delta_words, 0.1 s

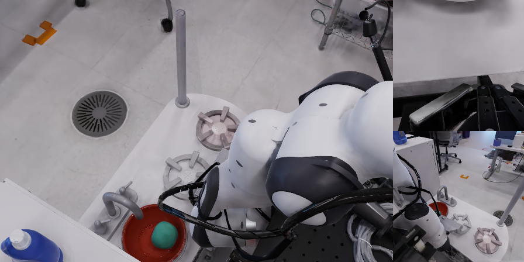R 125 1127 455, 3 97 24, 50 -23 83, 0. Camera 1088, 0 86 51, 100 0 0

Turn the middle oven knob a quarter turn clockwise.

R right 2 up 6 near 4 tipnear 1
